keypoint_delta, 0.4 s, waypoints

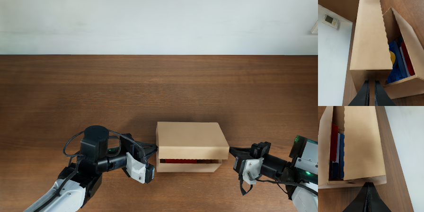R 220 715 257, -74 40 54, 13 -70 70, 1. L -6 709 259, 85 36 37, -5 78 -63, 7. Camera 868, 1 87 49, 100 -2 0

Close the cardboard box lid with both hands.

R499562482488485492490487494 L500561475504497494507503485
